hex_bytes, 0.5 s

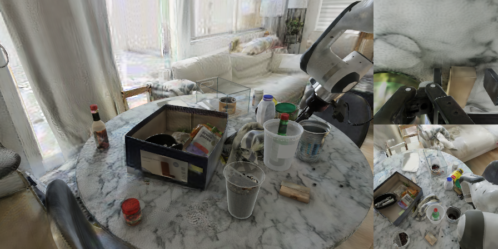R 437 477 881, -40 88 28, -58 0 -81, 50. Camera 491, -2 46 89, 100 3 0

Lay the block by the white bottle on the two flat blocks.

7FA7FB80D800800800E3C
